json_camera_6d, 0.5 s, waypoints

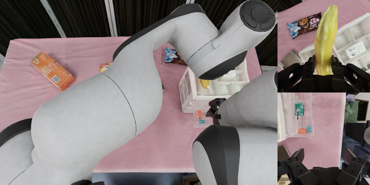R 217 113 535, 2 37 93, 1 93 -37, 85. L 258 -101 656, 11 13 99, 89 43 -16, 31. Camera 849, 0 -37 -93
{"right": {"position": [0.217, 0.113, 0.535], "rotation": [1.000, -0.018, -0.011, 0.013, 0.928, -0.372], "gripper": 0.085}, "left": {"position": [0.258, -0.101, 0.656], "rotation": [0.446, -0.893, 0.066, 0.888, 0.432, -0.158], "gripper": 0.031}}

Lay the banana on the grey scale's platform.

{"right": {"position": [0.225, 0.109, 0.545], "rotation": [0.991, -0.128, 0.033, 0.131, 0.920, -0.369], "gripper": 0.064}, "left": {"position": [0.140, -0.108, 0.699], "rotation": [0.433, -0.850, 0.299, 0.890, 0.456, 0.006], "gripper": 0.000}}
